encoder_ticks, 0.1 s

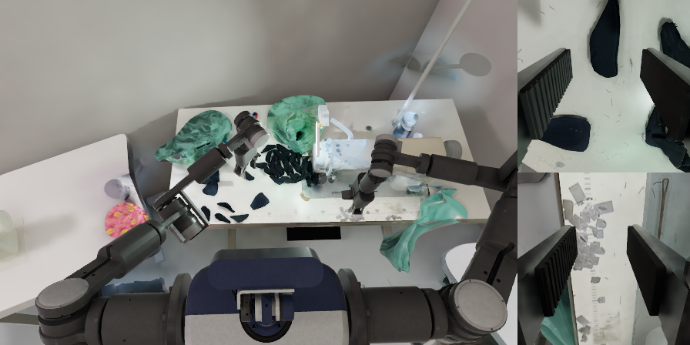R joints -7 51 -2 -111 77 85 -17, 379 -309 91, 10 -1 -99, 99 -1 10, 35. L joints -135 -113 139 -60 -21 105 -103, 535 48 53, 0 0 -100, 75 -67 0, 48. Camera -44 3 1221, 44 0 -90, -2 -100 -2
1971,2626,2025,788,2925,3011,1858,35,511,762,3626,1363,1804,3247,871,48

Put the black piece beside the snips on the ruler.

1971,2626,2025,788,2925,3011,1858,37,511,761,3626,1364,1805,3247,871,50
